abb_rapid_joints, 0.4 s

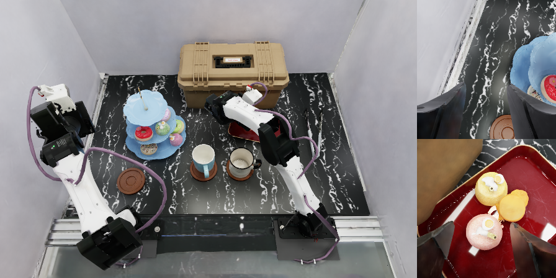R joints 39 138 116 -75 63 96, 438 -137 78, 50 -74 -44, -82 -57 2, 67. L joints 34 60 67 -38 14 8, 277 443 286, 84 27 -48, 31 -95 1, 49. Camera -184 20 947, 51 2 -86, -1 -100 -3
T_ROB_R: MoveAbsJ [38.9,137.8,115.6,-74.8,63.4,95.9], vmax, fine, tool0;
T_ROB_R: g_MoveTo 67.4;
T_ROB_L: MoveAbsJ [34.3,59.7,66.8,-37.6,14.2,7.9], vmax, fine, tool0;
T_ROB_L: g_MoveTo 49.2;

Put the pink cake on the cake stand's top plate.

T_ROB_R: MoveAbsJ [38.9,137.6,115.1,-74.4,63.0,95.8], vmax, fine, tool0;
T_ROB_R: g_MoveTo 68.0;
T_ROB_L: g_MoveTo 50.1;
